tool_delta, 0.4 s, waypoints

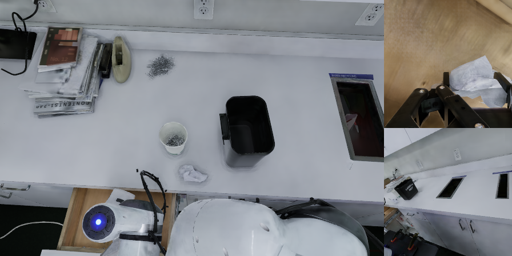R -239 891 93, -12 99 10, -90 -6 -44, 60. Camera 792, 0 89 45, 100 0 0

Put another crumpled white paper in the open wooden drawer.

R498501528502497501461
